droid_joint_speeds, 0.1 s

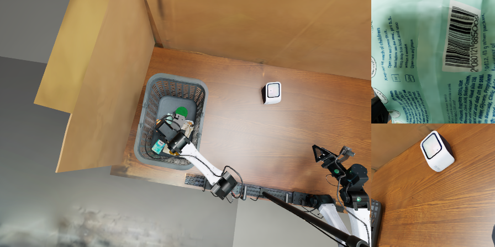R joints 11 44 42 -31 -18 39, 265 -145 256, 74 46 -49, 1 -74 -68, 99. L joints 56 99 88 -57 7 64, 245 568 188, 30 24 -92, -11 -95 -28, 66. Camera 129 475 1315, 14 2 -99, 16 -99 0

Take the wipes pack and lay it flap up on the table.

[0.13, 0.95, 1.10, -0.69, -0.62, 0.51, 0.00, -0.08, -0.49, 0.11, -0.15, 0.65, 0.09, 0.38]
